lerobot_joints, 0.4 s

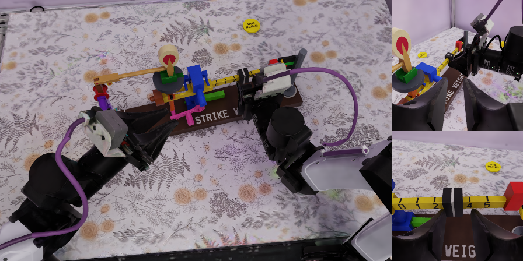R joints 36 94 26 66 25 1, 377 -121 131, 98 19 -3, 19 -98 1, 33. L joints -42 51 22 38 11 -2, 234 55 264, 60 -78 18, -80 -60 1, 20. Camera -47 19 813, 42 -2 -91, -7 -100 -1
{"right_j1.pos": 35.7, "right_j2.pos": 94.1, "right_j3.pos": 26.0, "right_j4.pos": 65.9, "right_j5.pos": 24.6, "right_j6.pos": 0.5, "right_grip.pos": 39, "left_j1.pos": -42.3, "left_j2.pos": 51.1, "left_j3.pos": 22.4, "left_j4.pos": 38.5, "left_j5.pos": 10.9, "left_j6.pos": -2.0, "left_grip.pos": 23}

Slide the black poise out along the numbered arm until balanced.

{"right_j1.pos": 35.2, "right_j2.pos": 93.6, "right_j3.pos": 25.5, "right_j4.pos": 65.8, "right_j5.pos": 24.1, "right_j6.pos": 0.4, "right_grip.pos": 38, "left_j1.pos": -42.3, "left_j2.pos": 51.1, "left_j3.pos": 22.4, "left_j4.pos": 38.5, "left_j5.pos": 10.9, "left_j6.pos": -2.0, "left_grip.pos": 23}
